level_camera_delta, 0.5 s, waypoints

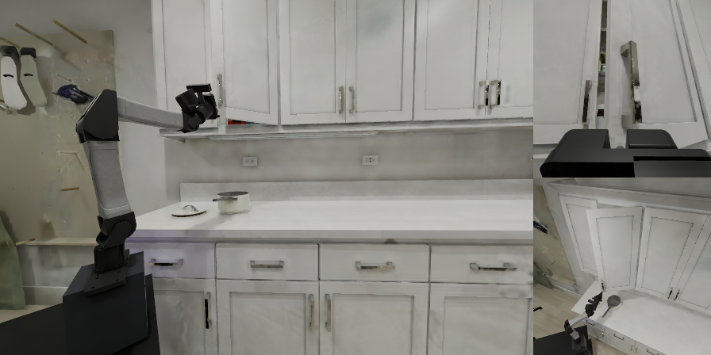R -243 -288 843, 11 -61 79, 99 2 -12, 0. Camera 262, 0 5 100, 100 2 0

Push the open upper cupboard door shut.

R454504622507509497500
